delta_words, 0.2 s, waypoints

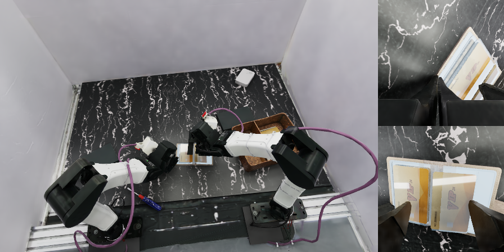R 22 853 422, -28 81 52, 96 28 8, 78. L -83 873 388, 11 76 64, 61 -56 56, 0. Camera 891, -2 84 54, 100 2 0

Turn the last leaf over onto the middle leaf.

R right 6 down 5 near 4 tipnear 1 tipright 1 open 1 L left 4 down 8 near 2 tipnear 1 tipleft 1
